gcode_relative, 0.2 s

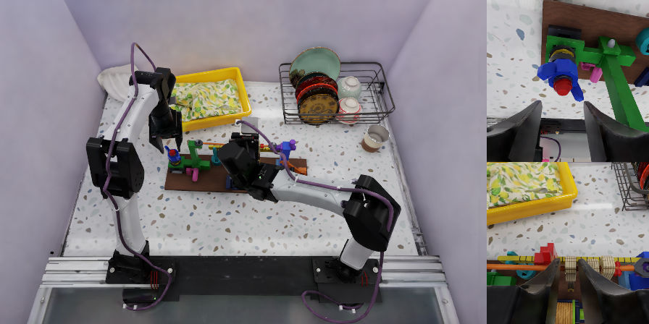R 342 -1 189, 96 -3 -28, -3 -100 -1, 20. L 354 235 141, -2 -1 -100, 13 -99 1, 47. Camera -159 8 966, 49 -1 -87, 0 -100 1

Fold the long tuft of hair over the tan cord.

T1 G91 G1 X-8.0 Y-1.6 Z0.3 A-0.4 B0.4 C-0.4 S19.4
T2 G91 G1 X1.0 Y-1.0 Z3.8 A-2.5 B-0.6 C-2.7 S46.5
